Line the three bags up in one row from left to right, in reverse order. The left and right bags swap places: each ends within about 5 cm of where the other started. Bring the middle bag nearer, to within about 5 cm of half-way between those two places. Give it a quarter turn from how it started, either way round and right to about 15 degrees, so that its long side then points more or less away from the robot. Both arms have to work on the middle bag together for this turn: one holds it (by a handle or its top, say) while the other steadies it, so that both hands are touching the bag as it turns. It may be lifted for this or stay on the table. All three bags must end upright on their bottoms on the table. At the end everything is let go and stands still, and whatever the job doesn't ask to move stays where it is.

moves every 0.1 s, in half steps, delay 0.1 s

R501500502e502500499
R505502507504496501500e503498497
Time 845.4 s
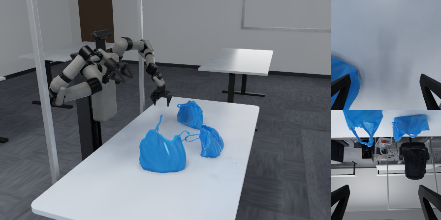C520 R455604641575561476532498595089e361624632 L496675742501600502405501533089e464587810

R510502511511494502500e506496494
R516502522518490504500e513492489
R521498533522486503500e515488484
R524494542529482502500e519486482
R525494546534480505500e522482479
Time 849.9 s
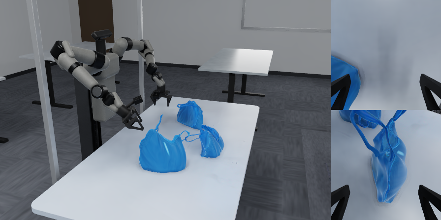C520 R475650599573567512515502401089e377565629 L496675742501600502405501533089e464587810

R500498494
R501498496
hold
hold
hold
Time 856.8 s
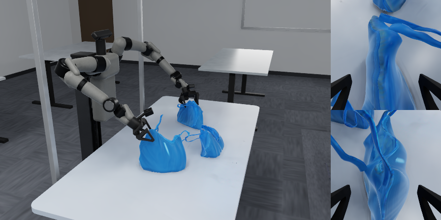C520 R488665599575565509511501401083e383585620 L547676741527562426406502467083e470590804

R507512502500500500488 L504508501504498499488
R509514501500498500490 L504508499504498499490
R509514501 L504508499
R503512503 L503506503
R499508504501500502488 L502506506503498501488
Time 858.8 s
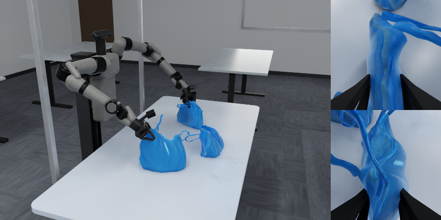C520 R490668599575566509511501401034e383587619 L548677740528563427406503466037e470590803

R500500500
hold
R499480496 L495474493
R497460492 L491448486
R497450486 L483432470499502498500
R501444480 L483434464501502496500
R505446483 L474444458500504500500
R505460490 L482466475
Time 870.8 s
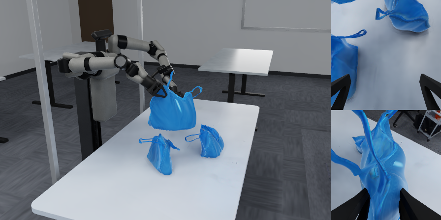C520 R504615609573564523528503404034e386581619 L516656668504574433405524521089e482584774

R521506539 L525486551504502494500
R519508536496500499500 L518488549504502494500
R523514545496500499500 L513486553504504494500
R528518566497496497500 L523480568505504492500
R519512540 L522484548504502494500
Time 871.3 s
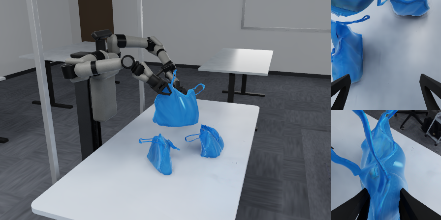C520 R509617623572564528534503406034e391587618 L521652681506577436407528525089e478578783

R520512537495500498500 L519486546504502494500
R523514545493500498500 L515486552504504494500
R528516564497496497500 L523482568505502492500
R520512544 L518486549504500494500
R520510537495500498500 L515486546504502494500
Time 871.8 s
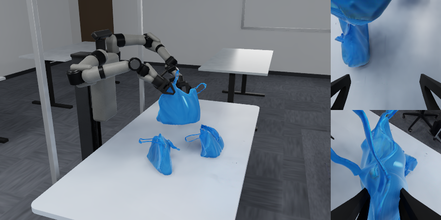C520 R514621639570563534540505408034e397594617 L528647697511579440409533526089e472573791

R523514545493498498500 L512484551504506494500e477492532
R526520567497494497500 L521480569506502494500e471490538
R518514543 L520482548
R518512538494500496500 L512484540502502495500
R523516545494500496500 L512480545502506493500
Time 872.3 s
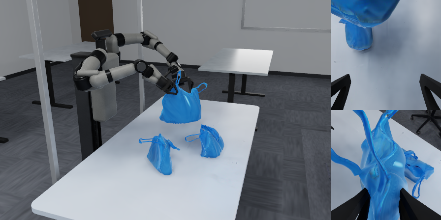C520 R518624650569563537544504410034e404600618 L531645708512581443411534530089e467571797

R526524567497496497500 L519476563505504492500
R518516544 L515482546504502494500
R521510539494500496500 L512484540502502495500
R525514544494500496500 L510486545504504494500
R524524566 L516482560506502494500
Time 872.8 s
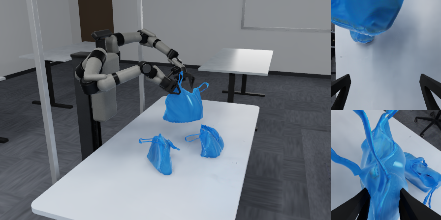C520 R522629665567562540549503413034e412606621 L534640719514582445415539535089e462569801

R518518538497502497500 L515488546
R519514534494500496500 L509488537503500497500
R524518542494500496500 L508486540505504496500
R524526566497498497500 L511482549504504494500
R518516544 L512488538
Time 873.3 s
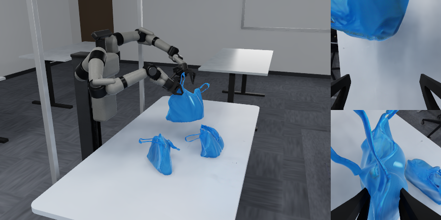C520 R526634680565562544554503416034e420611625 L537636730517584448417540538089e458567804

R519512536497502497500 L507488531502500495500
R525518540494502496500 L506486534504504494500
R525528563 L509480543504504494500
R516516545 L510486533
R519512540496502495500 L508488527501500497500
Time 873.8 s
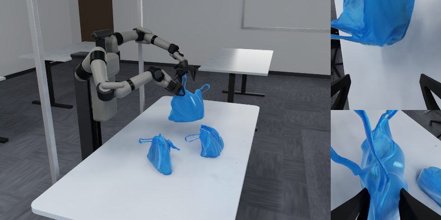C520 R529639693563562547557504418034e429616631 L539634740519585451418542540089e455566806

R524520542496502495500 L506484528502504495500
R523528564497498497500 L512480538504504494500
R518512544 L510482528
R521512539498502494500e525528533 L508484523502502495500
R525518546495504493500e530534540 L505484526502502495500
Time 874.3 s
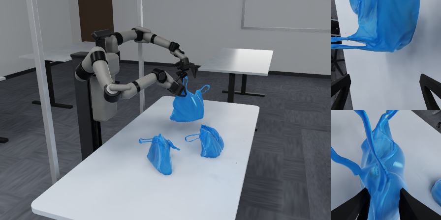C520 R533644704563561548559502420034e435620638 L541632746520586453420543543089e453565808

R523532564499502496500 L507480531502502495500
R512524545 L509482524
R516522539499502496500 L508482521502504495500
R522528543496502495500 L504482524504506494500
R521536563 L507480531504504492500
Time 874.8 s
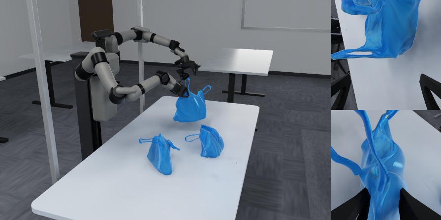C520 R537650715562561549561502421034e440625645 L542629752522586454422544545089e451565809

R513520546e517528541 L506484523502502495500
R516522537501502496500e511530536 L505484519502502495500
R517532534 L504480516504504494500
R512538540 L505478519504504492500
R504526539499498498500 L504482516502504493500
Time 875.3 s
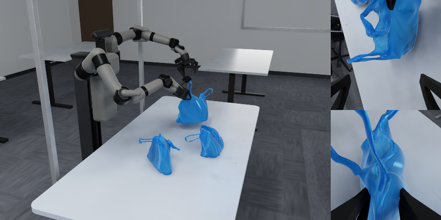C520 R541659726562561549561501421034e445630654 L544626758525587457426545549089e449564810

R504520528 L502486512
R504520522 L503488508501504496500
R502520518 L502486506502504495500
R498520518e495524517 L499488504
R498514518e495524517 L499488504
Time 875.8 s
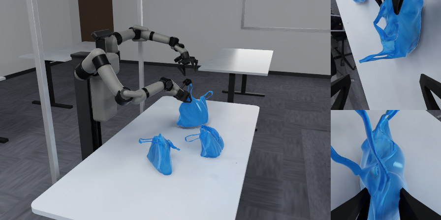C520 R542663730563561548561499421034e446632658 L544624760526587458428547551089e449564810

R495512515 L501490502501504497500
R498508511 L500492500
R499512509 L500490500
R498512511502496499500 L500492500
R498510511 L500490500501502497500
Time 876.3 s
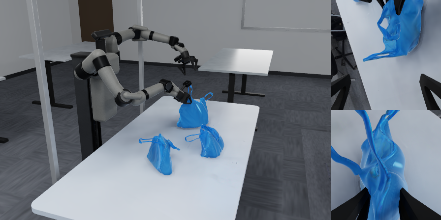C520 R542666731563561549561500421034e445635659 L544623761526587459429546552089e448564810

R495506510502498499530e495516508 L500492500
R496504508500500500530e495516508 L500494500
R495504510501500502520 L500496500
R496502508 L499496498
R497502503 L499496498
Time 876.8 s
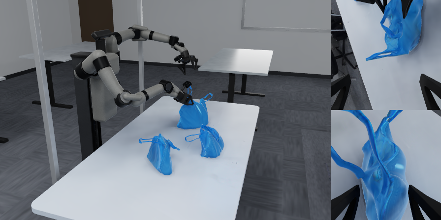C520 R542666732562560550562500422063e445636660 L544623761527587459429547553089e448564810

R496504501
R496504501
hold
hold
hold
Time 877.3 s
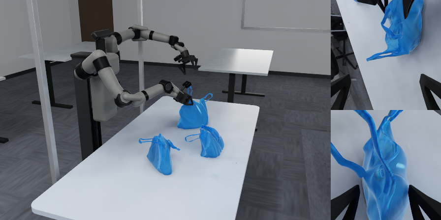C520 R542667732562561550562501422063e444636659 L544622761527587459429547553089e448564810

hold
R488486485499500498527 L501508474495500498500
R476472468497498499527 L503516450490498497500
R477474442492498501515 L503524431489496498500
R486482420484498504500 L500536423488498502500
R490478425484498504500 L499534428488498502500
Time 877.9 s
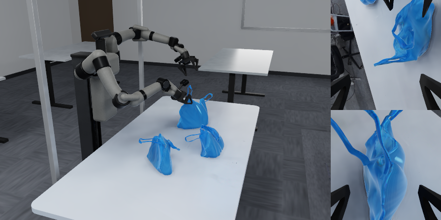C520 R537662724561563547564496423089e442633654 L545624751531583453430553548089e450564809

R496482431485494505500 L501534438490496502500
R504492430483490506500 L500534442492496501500
R511496419479492506500 L500534441490498502500
R515500414477494506500 L499538439490498502500
R513500419477494506500 L500542441492496501500
